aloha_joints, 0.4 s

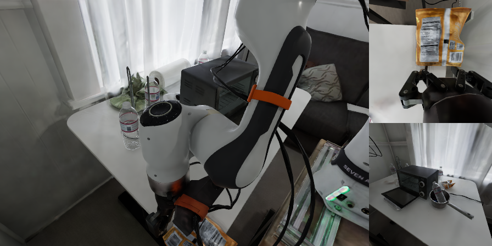R joints 17 35 33 -128 -30 150 68, 278 424 17, -14 -1 -99, -11 99 1, 76. Camera 135 572 530, 52 -57 -63, -69 -72 7
[0.303, 0.605, 0.582, -2.240, -0.523, 2.616, 1.191, 0.86]

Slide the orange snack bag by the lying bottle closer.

[0.303, 0.609, 0.585, -2.238, -0.517, 2.602, 1.171, 0.86]
